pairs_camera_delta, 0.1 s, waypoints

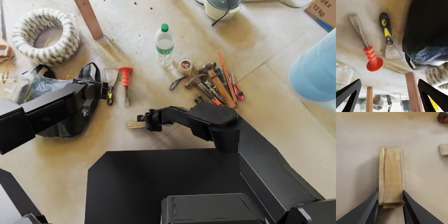R -117 58 946, -69 23 68, -7 -97 25, 35. L -302 -105 813, 3 -23 97, -99 -14 0, 87. Camera 951, 3 -24 -97

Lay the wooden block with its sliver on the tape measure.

R: rotation rx=+0.2 ry=+0.3 rz=-0.6 grip=-6 | L: position x=+0 y=+0 z=+0 rotation rx=+0.0 ry=+0.1 rz=+0.1 grip=+1
